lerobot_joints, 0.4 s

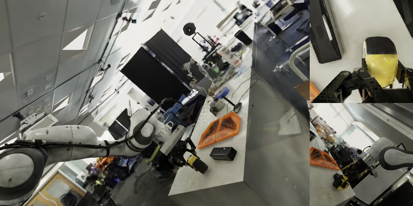R joints 10 16 5 -118 -4 133 -52, 569 141 76, 0 -2 -100, -93 37 -1, 45. Camera 232 -531 442, 55 83 -8, 52 -41 -75
{"j1.pos": 9.9, "j2.pos": 15.6, "j3.pos": 4.5, "j4.pos": -117.9, "j5.pos": -3.5, "j6.pos": 132.7, "j7.pos": -52.1, "grip.pos": 51}

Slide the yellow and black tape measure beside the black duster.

{"j1.pos": 9.3, "j2.pos": 11.8, "j3.pos": 3.8, "j4.pos": -122.9, "j5.pos": -1.2, "j6.pos": 134.3, "j7.pos": -47.3, "grip.pos": 6}
